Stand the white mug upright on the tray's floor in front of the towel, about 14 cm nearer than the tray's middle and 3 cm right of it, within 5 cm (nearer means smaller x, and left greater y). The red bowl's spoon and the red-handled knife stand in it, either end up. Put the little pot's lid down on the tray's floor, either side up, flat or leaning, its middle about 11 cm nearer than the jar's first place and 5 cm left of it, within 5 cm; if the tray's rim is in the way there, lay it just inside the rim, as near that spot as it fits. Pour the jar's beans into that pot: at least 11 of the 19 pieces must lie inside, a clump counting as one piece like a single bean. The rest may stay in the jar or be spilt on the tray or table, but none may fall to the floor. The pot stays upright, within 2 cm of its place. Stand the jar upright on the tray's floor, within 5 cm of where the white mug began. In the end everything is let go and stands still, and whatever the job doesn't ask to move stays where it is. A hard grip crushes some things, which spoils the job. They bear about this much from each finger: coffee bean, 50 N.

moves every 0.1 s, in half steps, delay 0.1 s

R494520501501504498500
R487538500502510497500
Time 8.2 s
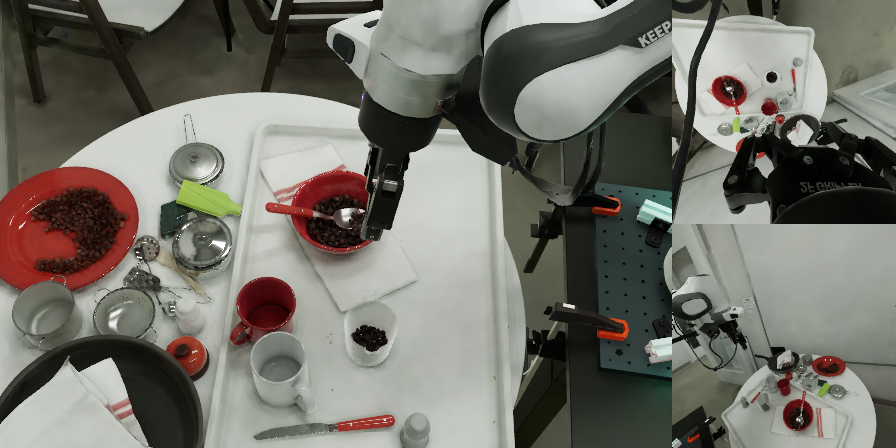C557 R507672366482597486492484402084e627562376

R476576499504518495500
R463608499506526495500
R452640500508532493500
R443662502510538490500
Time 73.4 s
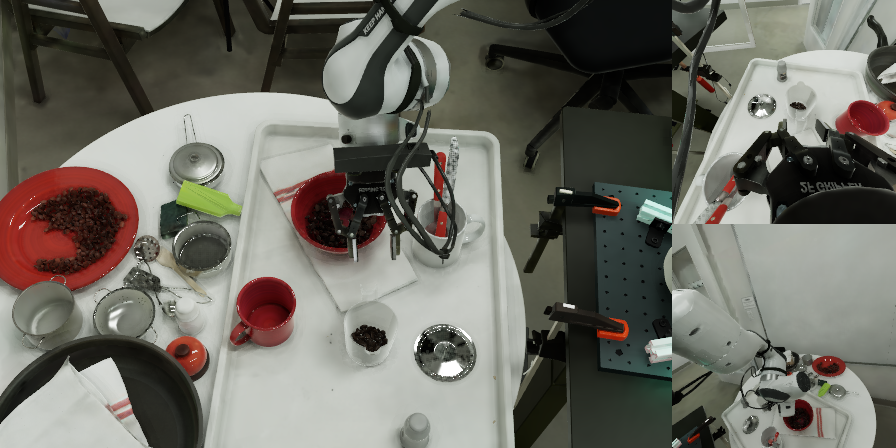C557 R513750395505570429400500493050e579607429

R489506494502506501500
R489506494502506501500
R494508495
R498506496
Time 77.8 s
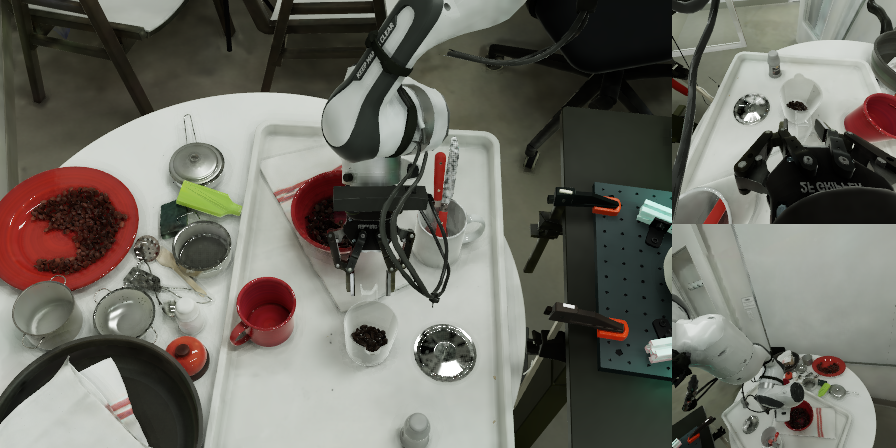C557 R512763388500570429400500500043e573617429

R502498501500500500462
R502498501500500500471
R502498501500500500473
R502498501500500500473
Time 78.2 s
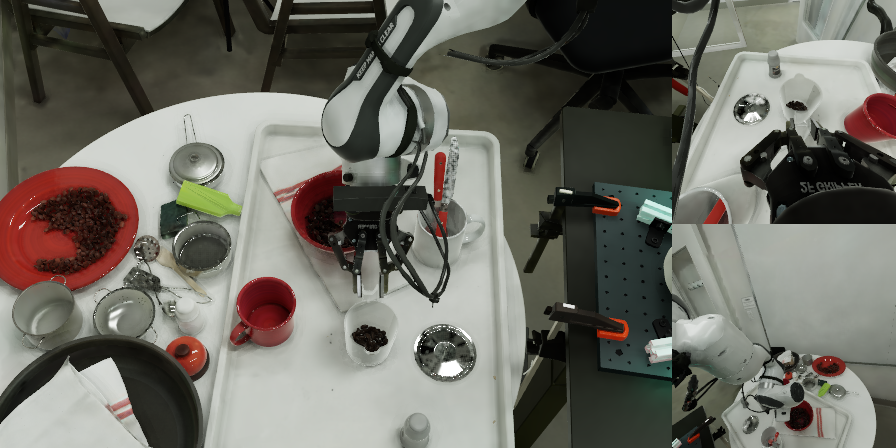C557 R512763388500570429400500500027e573616429

R502498501500500500473
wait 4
R500476503506498499490
R499456502511496499490
R492414507523492500490
R487380510534488499490
R468358525550484501490
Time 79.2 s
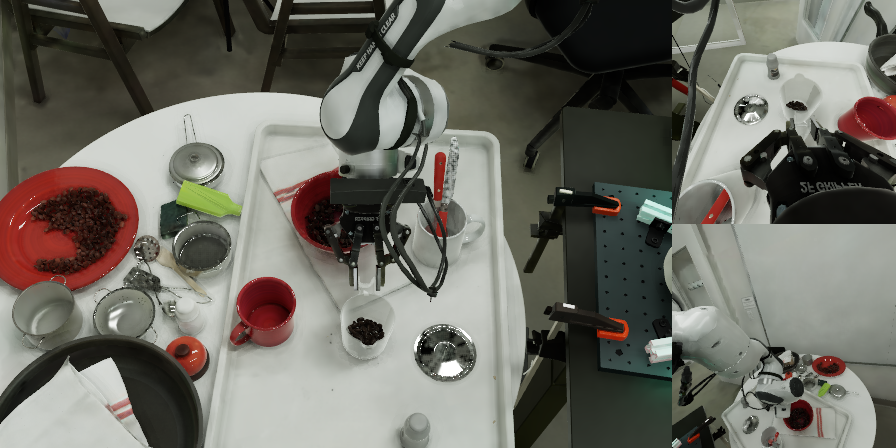C557 R510757389500573431400499499027e574610426

R448346538561480499490
R419362556569480503490
R398384573570480504490
R377422587566480506490
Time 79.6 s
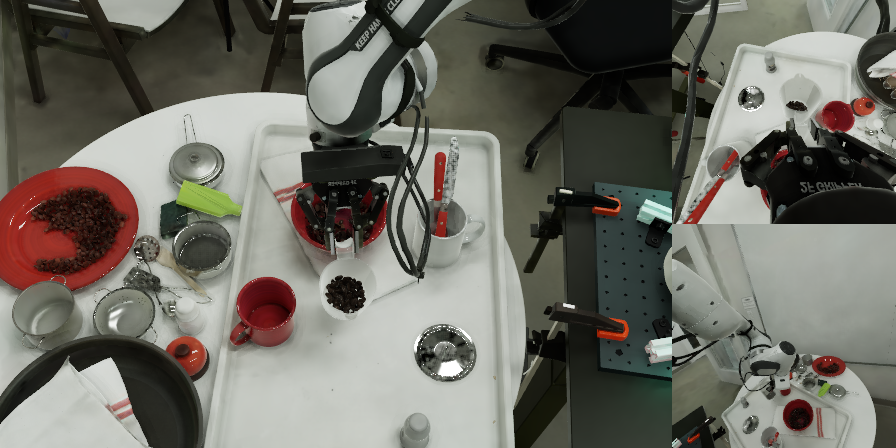C557 R500736395504588453401499489027e576593412

R360454596561482507490
R345488602555484507490
R336512603549484508490
R328532605548484510490
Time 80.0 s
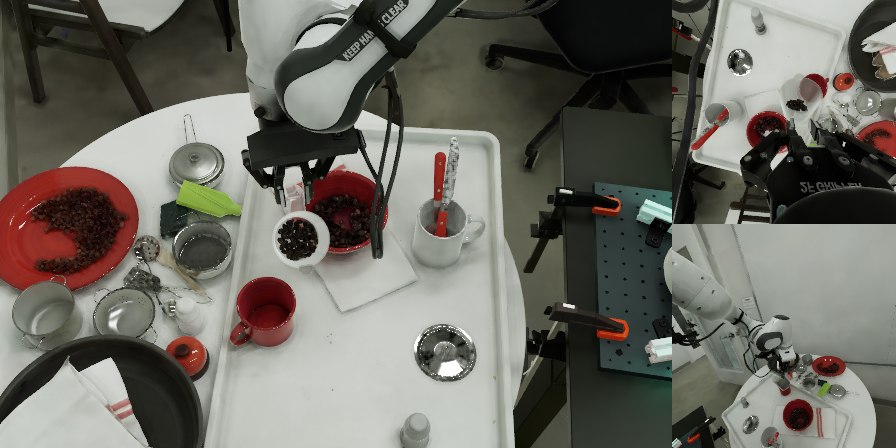C557 R482724408502598483402499480027e573590400

R322544602548484510490e395628466
R318556602550484511490e393648462
R316560598554482512490
R330570586555480514490
